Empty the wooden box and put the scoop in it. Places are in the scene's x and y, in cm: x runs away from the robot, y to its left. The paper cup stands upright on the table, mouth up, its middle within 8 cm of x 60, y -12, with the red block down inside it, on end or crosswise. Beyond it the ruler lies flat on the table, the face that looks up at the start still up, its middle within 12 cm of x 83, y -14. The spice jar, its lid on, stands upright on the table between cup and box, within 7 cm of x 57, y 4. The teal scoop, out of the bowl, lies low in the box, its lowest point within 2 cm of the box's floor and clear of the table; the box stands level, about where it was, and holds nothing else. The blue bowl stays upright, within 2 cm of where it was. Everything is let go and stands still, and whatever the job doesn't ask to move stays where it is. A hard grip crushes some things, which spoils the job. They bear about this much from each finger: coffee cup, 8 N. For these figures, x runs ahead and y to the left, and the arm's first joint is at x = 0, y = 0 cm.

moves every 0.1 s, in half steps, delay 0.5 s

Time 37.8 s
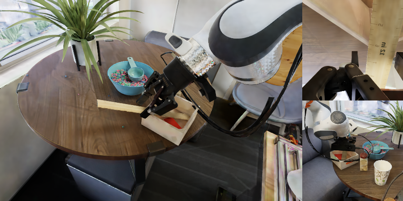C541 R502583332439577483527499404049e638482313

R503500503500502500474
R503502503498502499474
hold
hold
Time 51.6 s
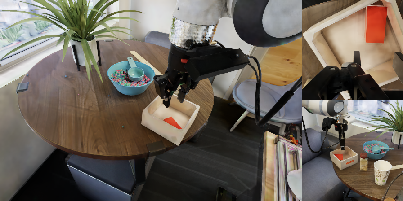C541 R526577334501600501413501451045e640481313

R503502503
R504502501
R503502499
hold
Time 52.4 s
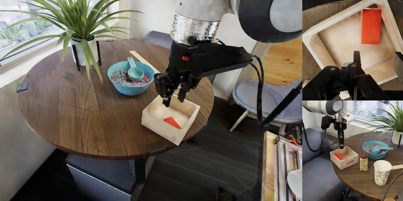C541 R525576333499600500413500451045e641481312

R503558499
R500576500
R493564502
R490558503
R488548502
R488544502
R488540502
R488534504
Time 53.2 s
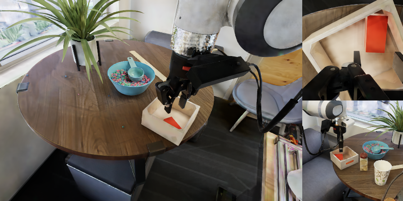C541 R527583333501600500413501451045e640482313

R492526499
R493518495
R497514492
R499512491
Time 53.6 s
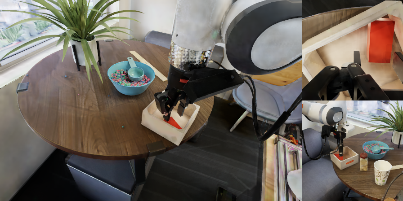C541 R528590332501600499413501451045e638482313

R500510489
R498508493
R497504497
R496500499
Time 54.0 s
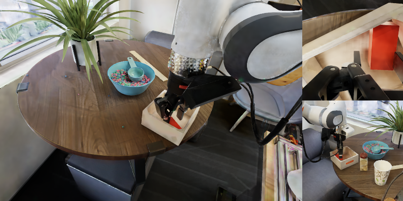C541 R528593331501600499413501450045e637482313

R494498500
R494498500
R496498499
R498498499502504501460
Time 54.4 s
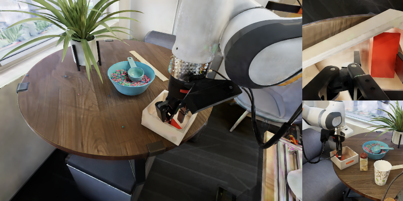C541 R529594330502600499414501449045e637482313

R501500498502504501460
R500500500502502501460
R499500502500500500469
R501502503501500498473
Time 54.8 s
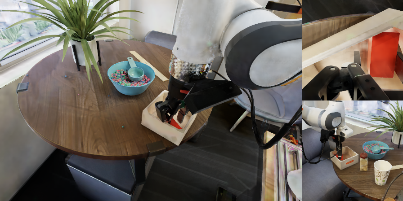C541 R528594330500600499414500450045e638482313

R499502504501500498473
R499502504501500498473
hold
hold
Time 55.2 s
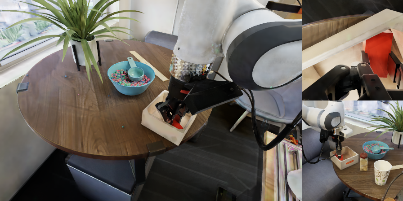C541 R528594330500600499413499451027e638482313

hold
hold
hold
hold
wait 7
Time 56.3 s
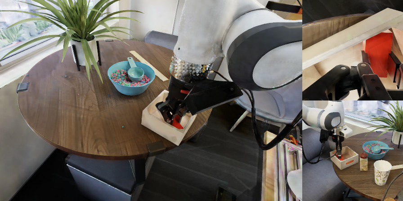C541 R528594330500600500413500451027e638482313

hold
hold
hold
R500458500
R499414502
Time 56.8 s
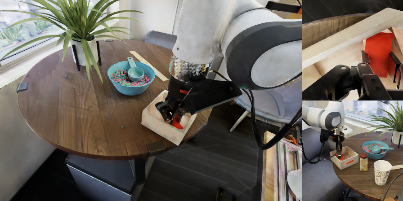C541 R528594330500600500413500451027e638482313

R496374505
R498344506
R507346516
R513360527
R524396548499500504490
R527424567497502503490
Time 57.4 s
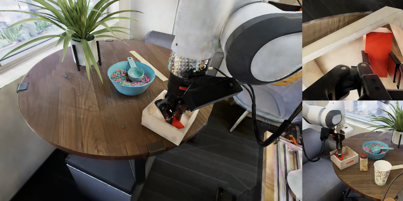C541 R527588331502600500413502451026e639482313

R527452558
R528470565
R531480568497498503490
R532484571497500503490
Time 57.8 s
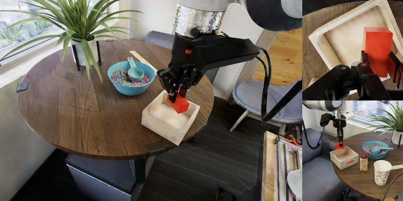C541 R527568335501600501412501453026e643481312

R536484579
R537484581497500503490
R536484579
R535486580499500504490
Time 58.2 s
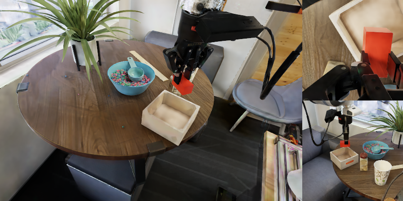C541 R531564346501600501410501456026e645481313

R532486582
R530486581499500504490
R529486585
R526488588499500502490
